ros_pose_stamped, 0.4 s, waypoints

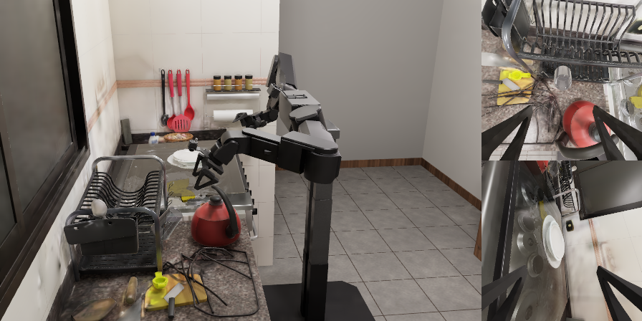R 316 -389 187, 75 64 -17, 29 -9 95, 99. L 525 392 258, 66 -5 -75, 6 -99 12, 88. Base. Camera 527 1860 858, -9 -93 -34, -100 10 0
right_pose: {position: {x: 0.3164, y: -0.3889, z: 0.1872}, orientation: {x: 0.409, y: 0.647, z: 0.615, w: 0.191}}
right_gripper: {position: 0.0990}
left_pose: {position: {x: 0.5255, y: 0.3917, z: 0.2577}, orientation: {x: 0.935, y: 0.050, z: 0.349, w: 0.045}}
left_gripper: {position: 0.0877}
base: {forward: 0.0000, left: 0.0000, turn_left: 0.000}

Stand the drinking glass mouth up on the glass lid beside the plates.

right_pose: {position: {x: 0.3163, y: -0.3890, z: 0.1873}, orientation: {x: 0.409, y: 0.647, z: 0.614, w: 0.191}}
right_gripper: {position: 0.1000}
left_pose: {position: {x: 0.6000, y: 0.3797, z: 0.1514}, orientation: {x: 0.951, y: 0.104, z: 0.280, w: 0.085}}
left_gripper: {position: 0.0880}
base: {forward: 0.0000, left: 0.0000, turn_left: 0.001}
